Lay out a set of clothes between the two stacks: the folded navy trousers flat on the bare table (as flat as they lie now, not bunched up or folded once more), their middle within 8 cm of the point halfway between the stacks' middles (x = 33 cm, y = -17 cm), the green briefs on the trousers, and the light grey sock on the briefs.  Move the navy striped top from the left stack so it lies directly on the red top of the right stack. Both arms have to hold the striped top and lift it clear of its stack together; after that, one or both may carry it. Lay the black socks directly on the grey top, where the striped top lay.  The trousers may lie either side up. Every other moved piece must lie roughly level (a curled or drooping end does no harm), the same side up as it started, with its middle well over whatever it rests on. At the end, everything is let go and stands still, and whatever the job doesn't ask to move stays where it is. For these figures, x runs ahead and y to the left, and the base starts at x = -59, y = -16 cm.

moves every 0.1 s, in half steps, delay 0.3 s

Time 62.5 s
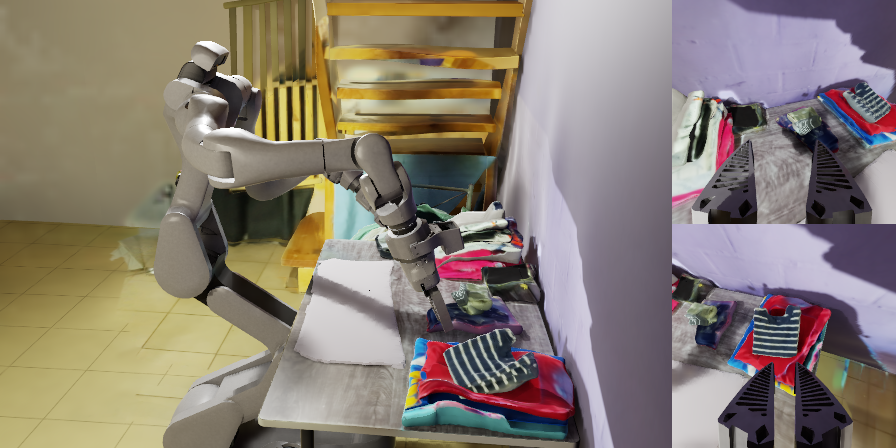C519 R557665579537591516520509402036e450587579 L566674713573558464456499410105e446644795 E500530

L483494556502514504500e484426581
L485498578504514503500
L488504550504508503500
L483510546504508503496
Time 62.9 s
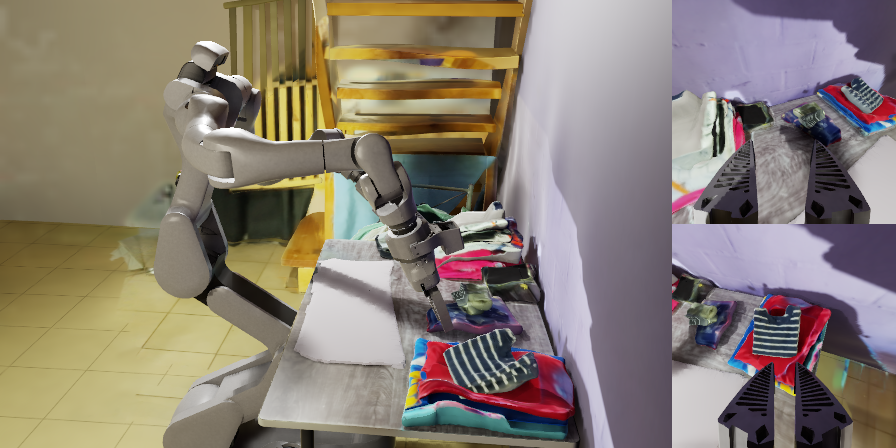C519 R557665579537591516520509402036e450587579 L564672724569560459449500414103e444634809 E500530

L483504558503514506500e478424551
L483508575507514505500e474412553
L486510548504508503500
L483514546504510503500
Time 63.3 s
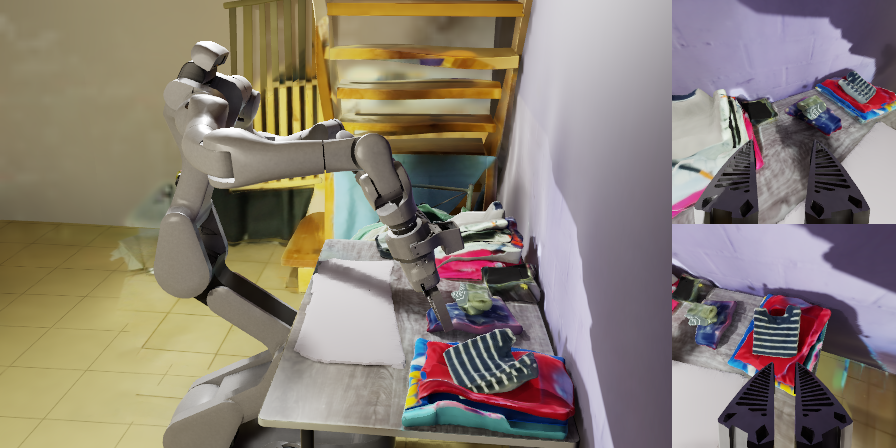C519 R557665579537591516520509402036e450587579 L561671735564562455442501418100e440622820 E500530

L483510560504512503500
L481516573507512505500
L483516544504508503500
L483516544504510503500
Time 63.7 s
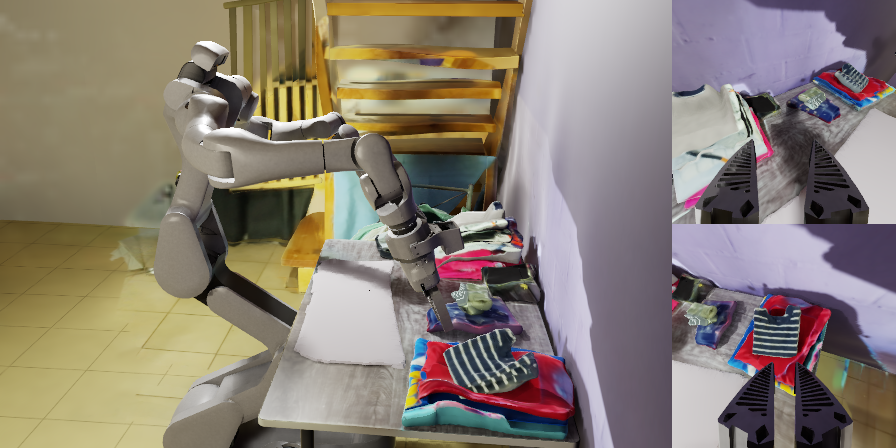C519 R557665579537591516520509402036e450587579 L559672747559565452436502423099e436609827 E500530

L483514558506512503500
L482520571508512503500
L485516542504508503500
L485516544504508503500
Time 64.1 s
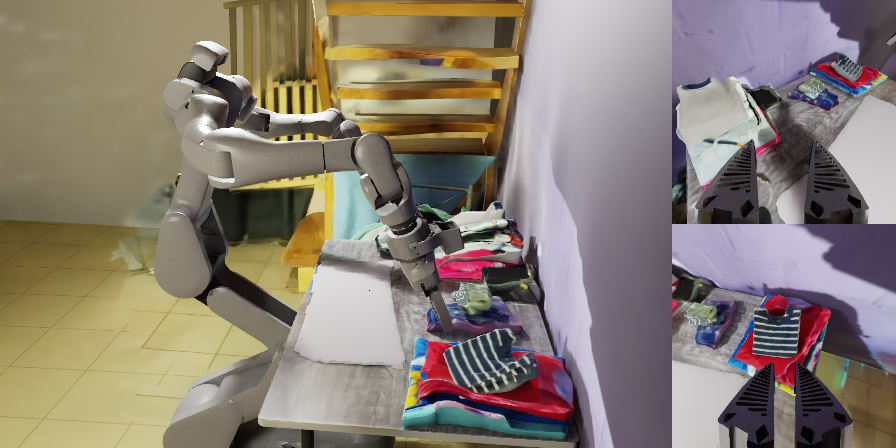C519 R557665579537591516520509402036e450587579 L556674758554568451431503428099e432601830 E500530

L485514558506512501500
L482520571506512503500
L487514544504508503500
L487512546504508502500
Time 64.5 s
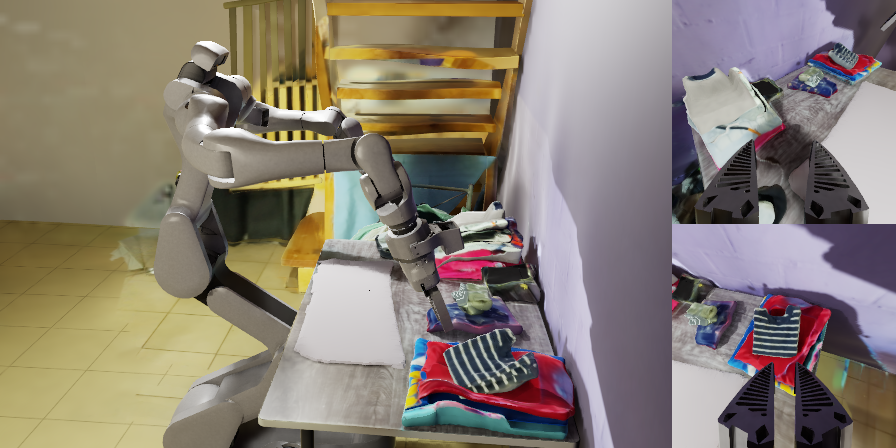C519 R557665579537591516520509402036e450587579 L553677769550571450426505433099e431596832 E500530

L485514558506512501500
L482520571506512503500
L489510544504508502500
L491508545504508502500
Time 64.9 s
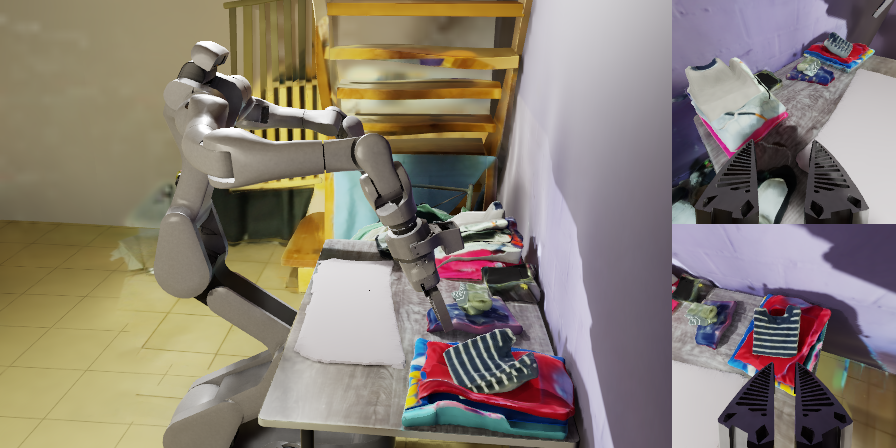C519 R557665579537591516520509402036e450587579 L550680780545573449421506439099e430593832 E500530

L487512558506512501500
L484516570508512503500
L489510544504508502500
L491508543504510502500
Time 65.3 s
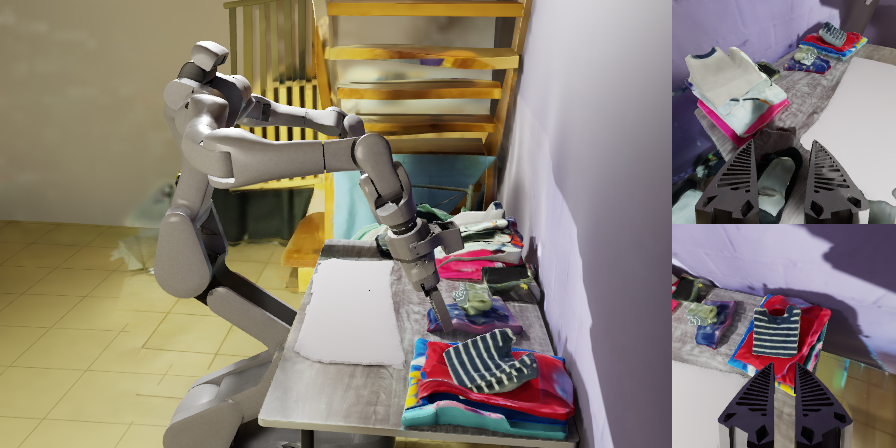C519 R557665579537591516520509402036e450587579 L548683791540576449417506444099e431591833 E500530

L488512554506512501500
L493508559506510501500
L494506547504508502500
L497502539504508500500
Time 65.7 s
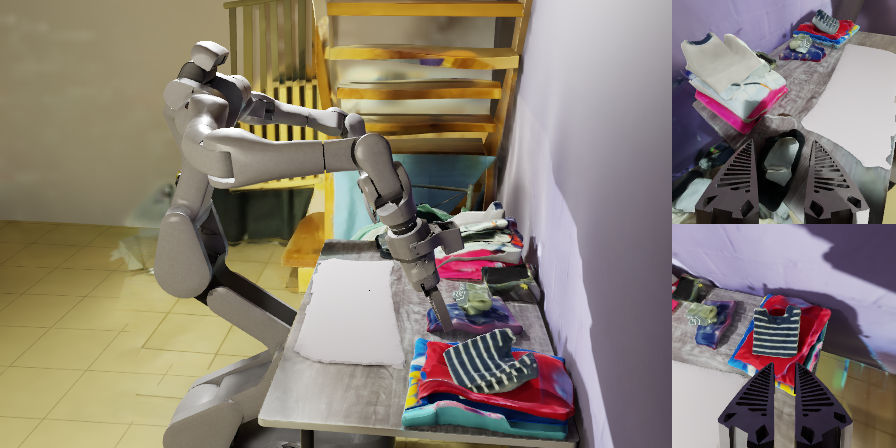C519 R557665579537591516520509402036e450587579 L544686801535579449413507450099e435589833 E500530

L498502531504508500500
L497500525504506500500
L500498520
L498502516
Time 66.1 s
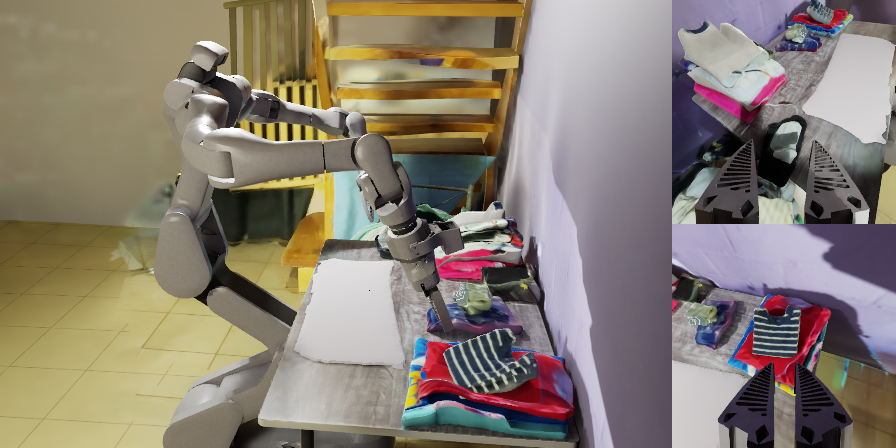C519 R557665579537591516520509402036e450587579 L542689810531580450411507455099e439588832 E500530

L498500514502504500500
L497500512
L499498512
L497500510502504500500
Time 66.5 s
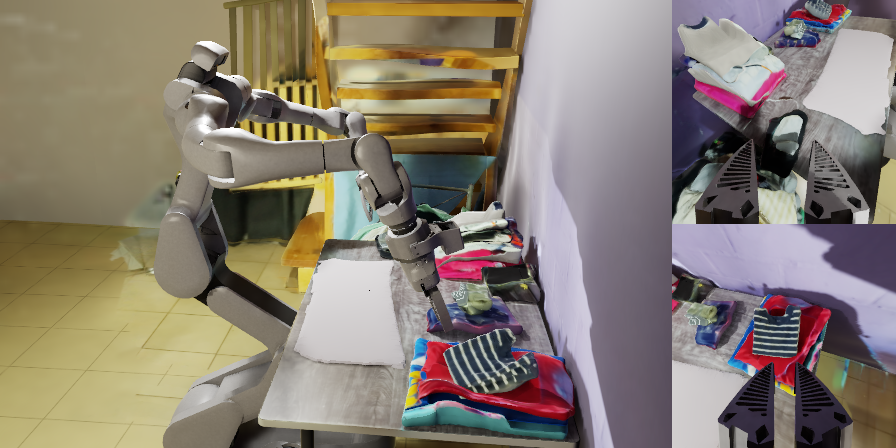C519 R557665579537591516520509402036e450587579 L542690814530581450410507457099e441588832 E500530

L497500508
L501498506
hold
hold
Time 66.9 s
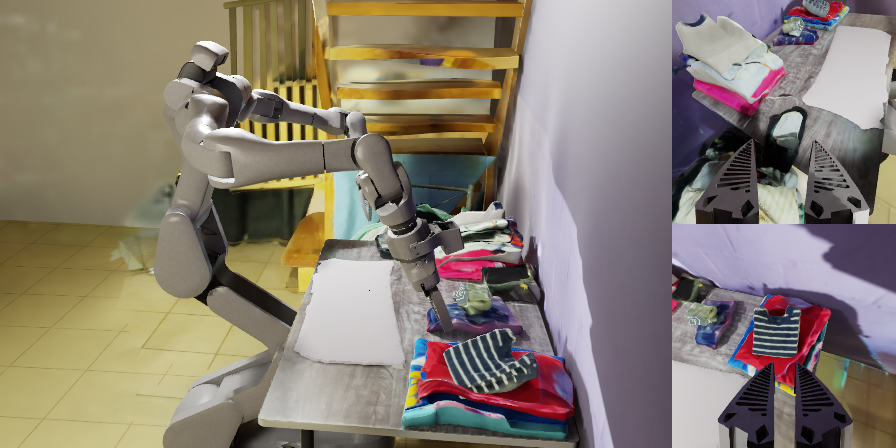C519 R557665579537591516520509402036e450587580 L541690816530582450409508459099e442588832 E500530

hold
hold
hold
hold
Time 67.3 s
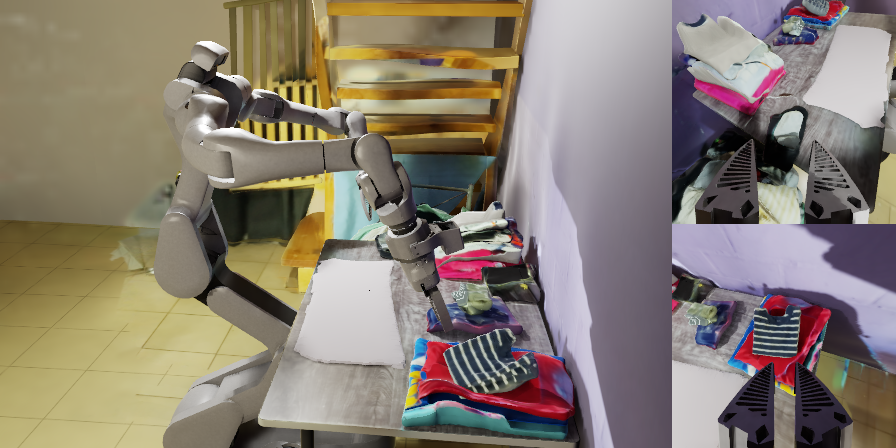C519 R557665579537591516520509402036e450587580 L542690817530582450409508459099e443588831 E500530

hold
L502520486502502502500
L507538471502504502500
L514540466502504500500
L518530470
L517522474500504498500
L513522478
L518512484
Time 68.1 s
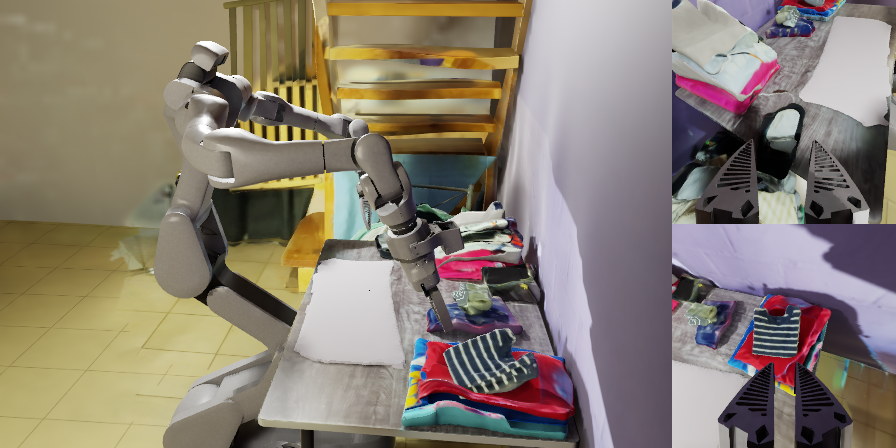C519 R557665579537591516520509402036e450587579 L541698812526583451408507462099e445590831 E500530

L514512486
L511510491
L509508493
L507510495
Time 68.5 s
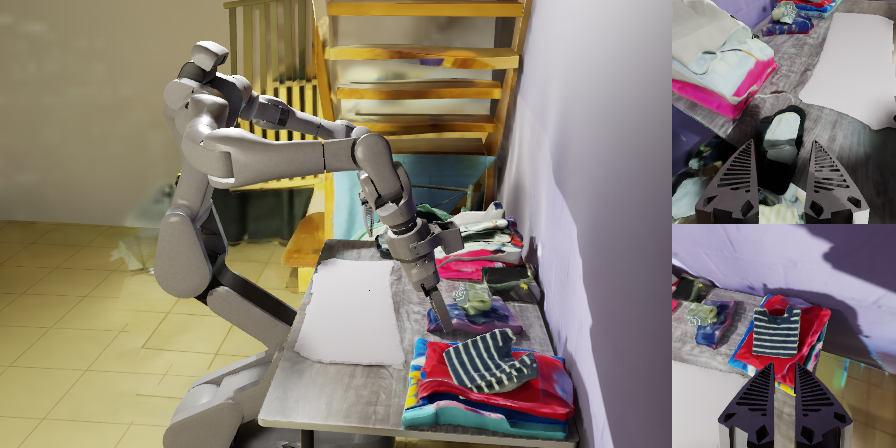C519 R557665579537591516520509402036e450587579 L543702808525583450407507464099e448593830 E500530

L505510495
L507510495
L507510495
L508506497
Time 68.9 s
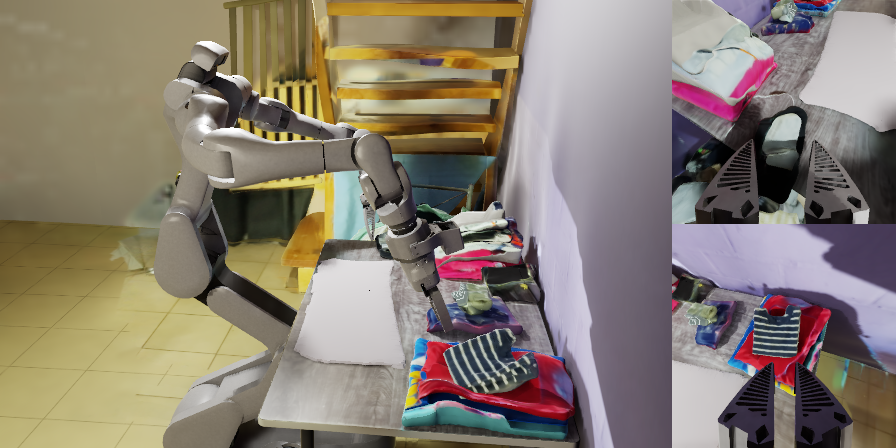C519 R557665579537591516520509402036e450587579 L544704806525583450407507464099e448595829 E500530

L504504500500498500460
L502502502500498500460
L502502502502498500460
L502502500500498500460
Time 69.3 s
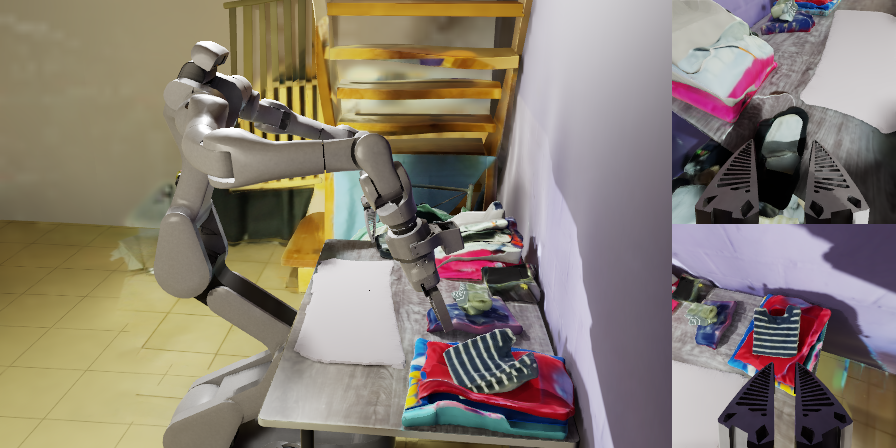C519 R557665579537591516520509402036e450587579 L544706805526583450407507464089e449596829 E500530

L500502500500500500460
L502500500500500500460
hold
hold
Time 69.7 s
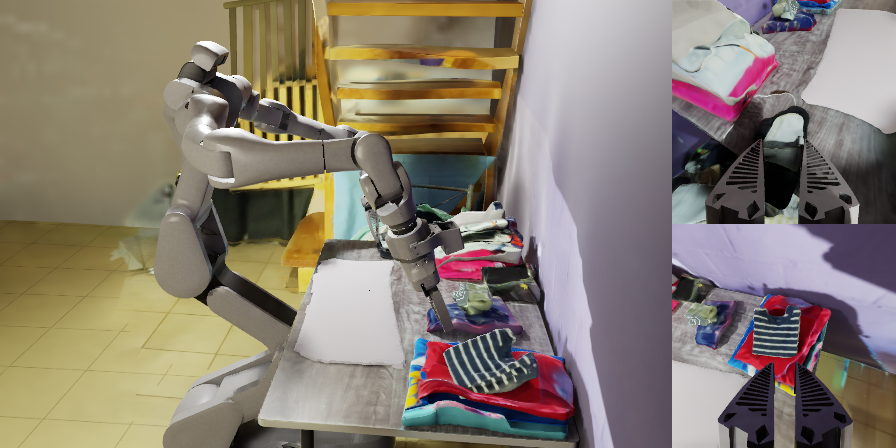C519 R557665579537591516520509402036e450587579 L545706806526583451407507463069e449596829 E500530

hold
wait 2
L500470500
L500440500
L496424497500500500490
